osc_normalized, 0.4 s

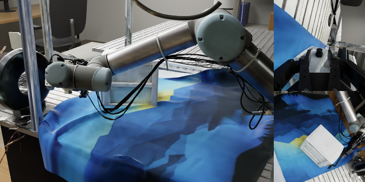R 809 105 102, 37 -85 -39, 22 -33 92, 42. Camera 33 1107 564, 44 -82 -37, -88 -48 1

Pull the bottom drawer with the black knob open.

[0.024, -0.126, -0.072, -0.130, -0.032, -0.023, 0.05]
